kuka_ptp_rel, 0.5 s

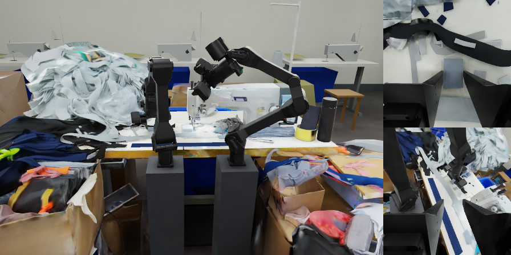R joints 71 35 59 -63 15 -11, 103 18 265, 49 62 -61, 87 -39 30, 34. L joints 14 91 49 -26 0 0, 326 225 25, 35 9 -93, 25 -97 0, 32. Camera -944 91 525, 93 -5 -37, -5 -100 1

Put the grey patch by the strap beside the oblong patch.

R: GRIP(33.5)
L: PTP_REL {A1 0.16, A2 0.73, A3 -0.99, A4 1.88, A5 0.12, A6 0.03}
L: GRIP(45.7)
